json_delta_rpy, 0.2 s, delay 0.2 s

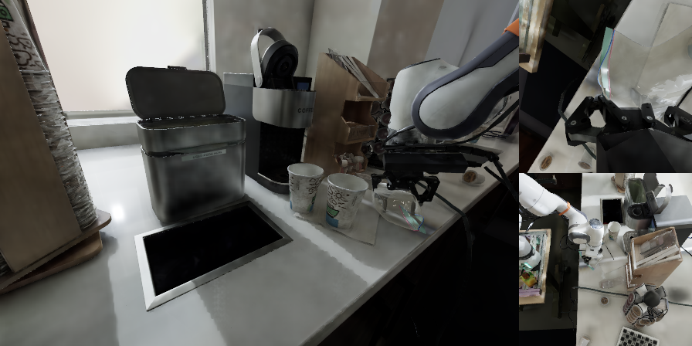R 435 -89 20, -14 -10 -98, 83 53 -17, 60. Camera 277 484 320, 73 -54 -42, -57 -82 5

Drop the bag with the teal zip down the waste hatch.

{"arm": {"position": {"x": -8.7, "y": -7.7, "z": 26.0}, "grip": 0.22}}
